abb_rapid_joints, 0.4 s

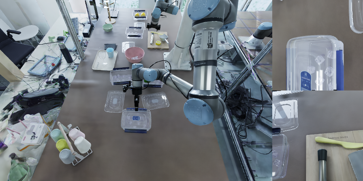R joints 16 -75 130 -132 92 172, 247 -353 140, 2 -51 -86, -99 10 -8, 88. L joints -42 -87 -114 -75 -96 -49, 389 628 104, 0 61 -79, 0 -79 -61, 32. Camera 368 1123 1015, 3 -59 -81, -100 -4 0
T_ROB_R: MoveAbsJ [15.9,-74.6,130.1,-131.9,92.3,172.2], vmax, fine, tool0;
T_ROB_R: g_MoveTo 87.6;
T_ROB_L: MoveAbsJ [-41.7,-87.5,-113.6,-75.3,-95.6,-49.2], vmax, fine, tool0;
T_ROB_L: g_MoveTo 32.5;

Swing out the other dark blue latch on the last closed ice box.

T_ROB_L: MoveAbsJ [-40.7,-88.3,-112.9,-75.2,-95.4,-50.0], vmax, fine, tool0;
T_ROB_L: g_MoveTo 32.3;
